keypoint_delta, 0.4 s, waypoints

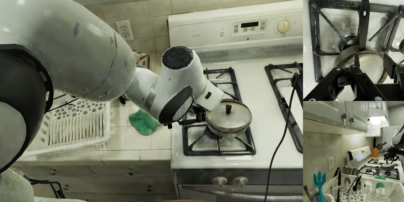R 78 631 438, 20 95 23, -7 -22 97, 45. Camera 772, -12 78 62, 99 15 0

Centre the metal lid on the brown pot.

R578477564467484408471532419
